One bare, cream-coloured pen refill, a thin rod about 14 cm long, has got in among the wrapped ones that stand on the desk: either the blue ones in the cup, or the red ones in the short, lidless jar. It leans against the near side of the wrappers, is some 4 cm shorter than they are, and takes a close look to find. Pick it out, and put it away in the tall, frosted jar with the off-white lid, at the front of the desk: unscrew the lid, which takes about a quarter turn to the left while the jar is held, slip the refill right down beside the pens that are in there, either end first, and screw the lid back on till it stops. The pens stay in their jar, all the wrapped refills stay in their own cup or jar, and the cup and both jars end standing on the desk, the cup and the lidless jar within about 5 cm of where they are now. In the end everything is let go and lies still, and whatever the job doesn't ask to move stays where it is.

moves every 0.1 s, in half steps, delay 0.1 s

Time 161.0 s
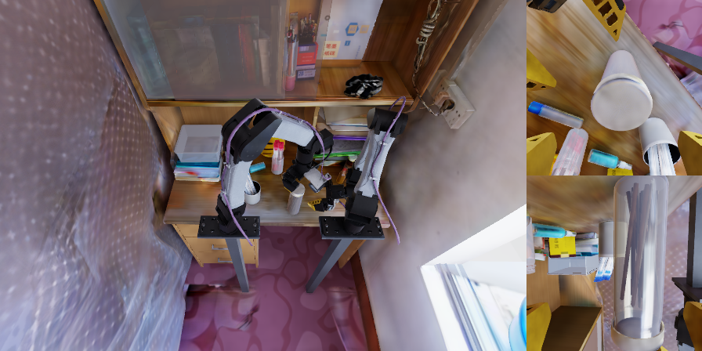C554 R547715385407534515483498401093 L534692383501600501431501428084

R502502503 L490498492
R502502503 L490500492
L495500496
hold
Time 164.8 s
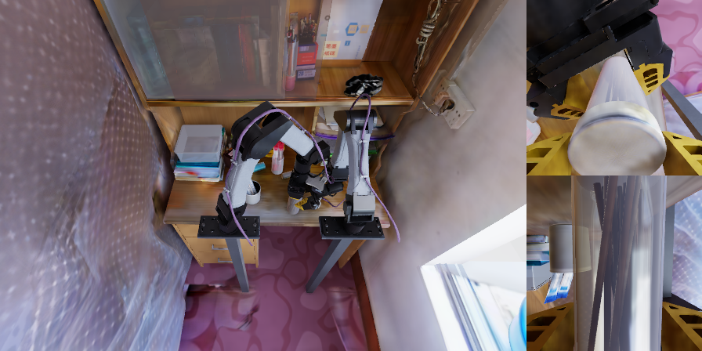C554 R531720381407535485516499401052 L532705382499600500481500402056

L500502500500332500500
L496498498498366501500
L494496494498398504500
L491484494498436504500
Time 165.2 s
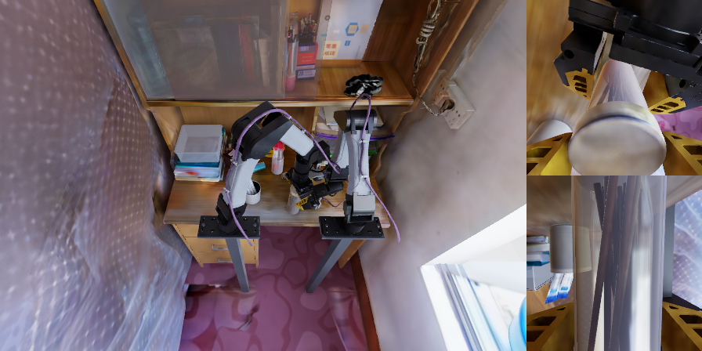C554 R531720381408535485516499401052 L533705382498600500550501413056

L491470494498460504500
L487452492498478504500
L485438491498486504500
L485432491498492504500
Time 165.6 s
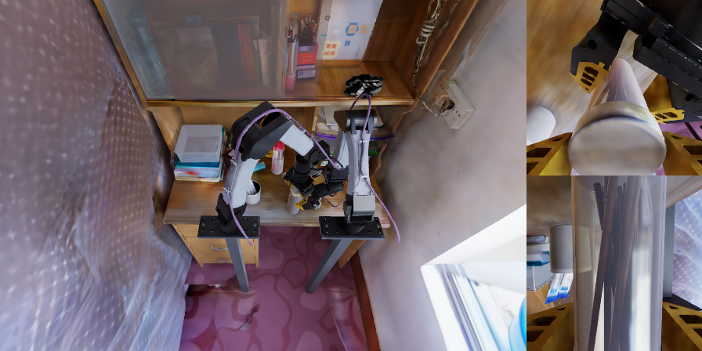C554 R531720381408535485516499401052 L533703382499600501566501425056

L478438488498494504500
L475448488498494504500
L481452493
L481456493502494499500
